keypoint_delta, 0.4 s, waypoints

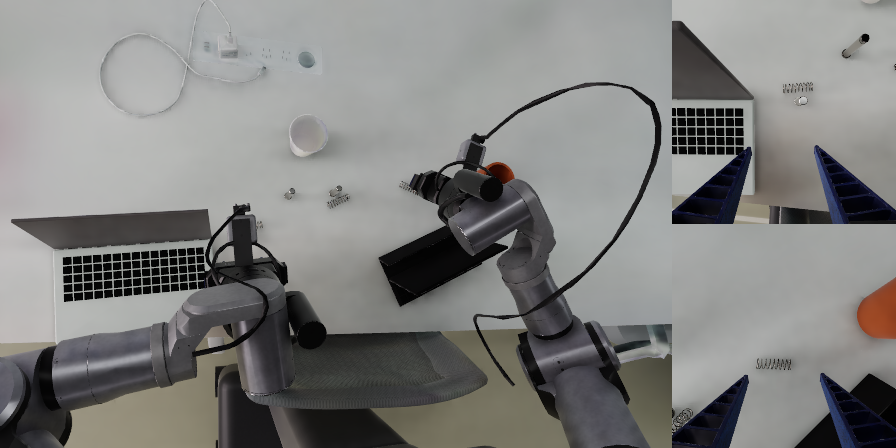R 420 827 187, 12 90 41, 95 2 -32, 74. L 33 788 24, -5 93 37, 99 0 12, 64. Camera 912, 25 96 12, 97 -25 0

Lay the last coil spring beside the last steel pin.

R478507508520512480491508474 L500500500504500500495500499
